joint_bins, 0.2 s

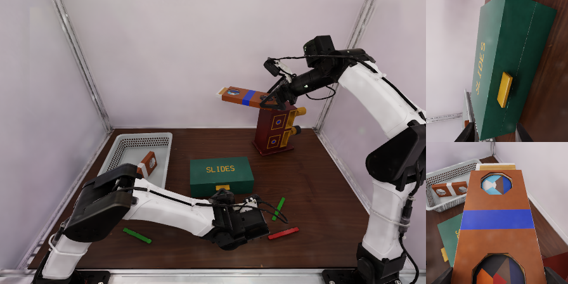R joints 16 112 130 -65 -38 -33, 428 -171 348, 36 73 -58, 90 -44 0, 79. L joints -81 127 88 -30 -68 11, 226 -26 96, 93 2 -36, -35 -21 -91, 39. Camera -176 10 659, 77 0 -63, 0 -100 0

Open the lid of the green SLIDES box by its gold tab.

128 128 128 128 128 128 101 128 137 133 130 123 135 103
